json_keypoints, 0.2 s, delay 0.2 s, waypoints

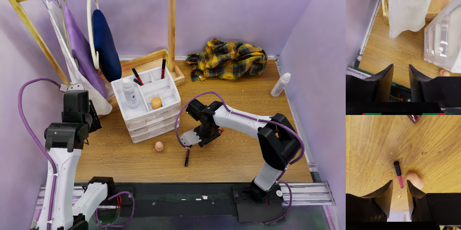R 245 -127 52, 1 1 -100, 85 53 2, 28. L 209 335 263, 66 26 -71, 36 -93 0, 32. Camera -160 45 958, 50 -1 -87, -1 -100 0
{"right": {"points": [243.7, -128.2, 172.1, 225.1, -139.4, 51.7, 265.7, -114.0, 52.5]}, "left": {"points": [130.0, 304.4, 348.0, 218.6, 311.1, 263.3, 199.7, 359.4, 263.2]}}

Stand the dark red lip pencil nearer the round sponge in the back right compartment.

{"right": {"points": [241.7, -128.4, 172.4, 221.6, -140.8, 52.3, 262.3, -115.3, 52.4]}, "left": {"points": [130.8, 303.9, 348.0, 219.2, 310.5, 263.0, 200.2, 359.3, 263.2]}}
